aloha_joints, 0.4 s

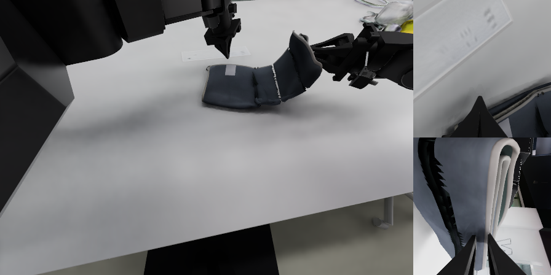R joints -78 69 93 -95 11 -10 -44, 568 -234 126, 31 95 -10, 1 10 100, 14. L joints 89 -4 -95 50 111 16 -67, 716 -48 39, 7 -35 -93, -45 -85 29, 0. Torso joints 180. Base. Camera 218 27 306, 49 0 -87, 1 -100 0
[1.555, -0.073, -1.658, 0.872, 1.941, 0.276, -1.169, 0.00, -1.365, 1.200, 1.620, -1.664, 0.184, -0.180, -0.760, 0.14, 0.180, 0.000, 0.000, 0.000]

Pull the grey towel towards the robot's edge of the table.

[1.552, -0.073, -1.659, 0.880, 1.941, 0.284, -1.162, 0.00, -1.307, 1.211, 1.624, -1.614, 0.158, -0.275, -0.806, 0.00, 0.180, 0.000, 0.000, 0.000]
